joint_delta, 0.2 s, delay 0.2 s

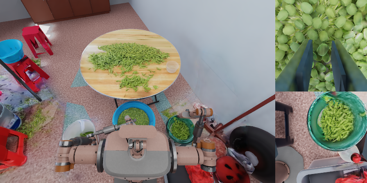R joints 121 -72 -79 -122 20 137 1, 376 -422 8, 31 -1 -95, -3 -100 0, 78. L joints -107 -94 162 -84 -3 83 -23, 407 40 -246, 25 -11 -96, -75 -65 -12, 17. Camera -158 7 1156, 57 -1 -82, 0 -100 2

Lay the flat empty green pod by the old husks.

L486486450370473626577500
